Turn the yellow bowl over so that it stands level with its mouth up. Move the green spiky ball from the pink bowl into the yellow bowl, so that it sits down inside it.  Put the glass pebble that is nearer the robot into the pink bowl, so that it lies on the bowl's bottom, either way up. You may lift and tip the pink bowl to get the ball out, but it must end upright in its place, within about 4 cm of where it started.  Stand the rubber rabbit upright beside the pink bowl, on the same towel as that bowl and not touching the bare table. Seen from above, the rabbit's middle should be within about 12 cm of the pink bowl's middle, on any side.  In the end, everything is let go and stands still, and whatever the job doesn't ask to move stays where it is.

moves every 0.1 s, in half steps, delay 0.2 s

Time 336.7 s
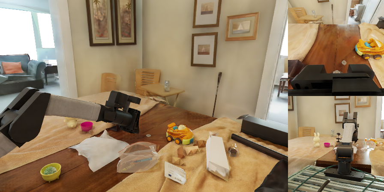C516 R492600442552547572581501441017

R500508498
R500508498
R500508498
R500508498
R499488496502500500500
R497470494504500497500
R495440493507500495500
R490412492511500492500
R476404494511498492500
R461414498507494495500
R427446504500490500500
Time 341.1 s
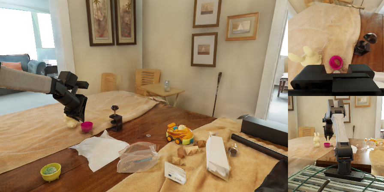C516 R427590448519567572596501473017

R509506535504500499500
R515510556508500498500
R515502568512498498500
R513502555510498498500
R508504539506498499500
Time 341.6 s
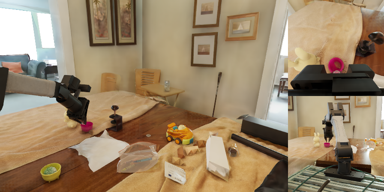C516 R428595452519567572596501473017

R505510524
R503512516500500500500
R502506512
R502500512
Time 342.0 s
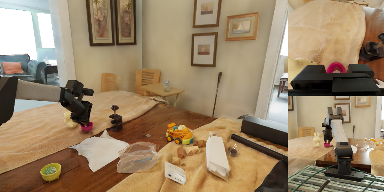C516 R429601457519567572596501473017

R502496510
R502492510
R502490510502500500514
R502490510502500500511
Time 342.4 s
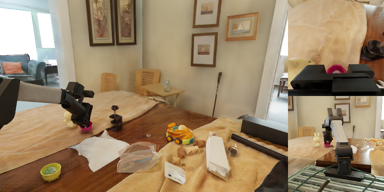C516 R429603457519568571596501473017

R502488510502500500507
R501492506
R501492506
R501494504
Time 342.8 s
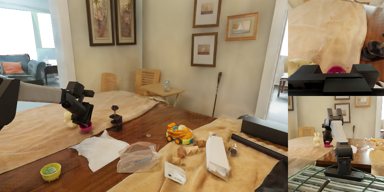C516 R429602458519567572596501473027

R501494504
R500494502
R500494502
R500494500
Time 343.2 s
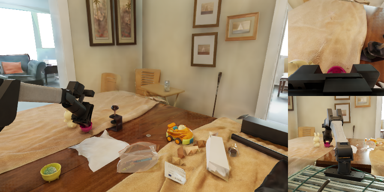C516 R429602458519567572596501473027

R500494500
R500496500
R500496500
R500496500
R500496500
hold
R500496500
hold
R500496500
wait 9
R500480502504500499500
R500464502507498496500
R501434504511498496500
R500408502513500495500
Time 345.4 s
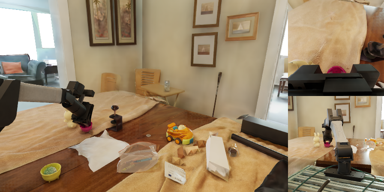C516 R429602458519567572596501473027

R500390500517500495500
R500382498519500494500
R495402483515500495500
R492428469511500496500
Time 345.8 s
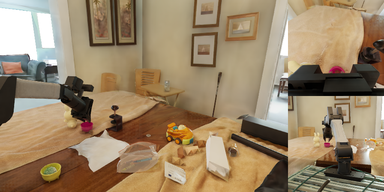C516 R430593459520563575596501473027

R486460450
R482480440
R485486444
R487484454
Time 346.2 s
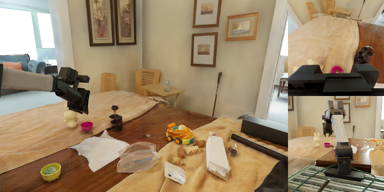C516 R428583454521557579596501474027

R491480467502498500529
R493480475502498500529
R495480485504500499517
R498480490
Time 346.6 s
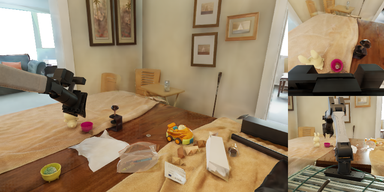C516 R426584448521558579596501474049

R500482492
R498482492
R498480492
R499480494
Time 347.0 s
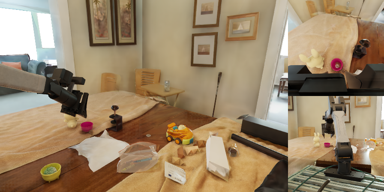C516 R426584447521558579596501474056

R499480496
R500488498
hold
R500506498
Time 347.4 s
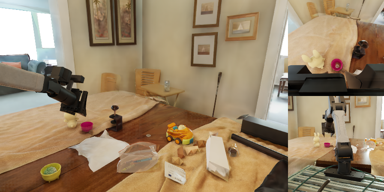C516 R426581446521557580596501474056

R500508498
R500504500
hold
hold
